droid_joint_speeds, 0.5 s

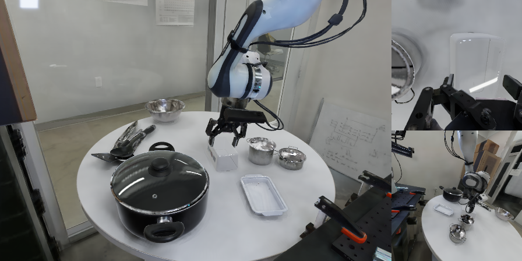R joints 4 45 -3 -111 27 159 -2, 614 22 59, 7 15 -99, 34 93 16, 81. Camera 33 541 504, 74 -51 -44, -56 -83 2

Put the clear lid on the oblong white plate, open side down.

[0.24, 0.02, -0.19, 0.01, -0.12, -0.07, 0.21, 0.05]
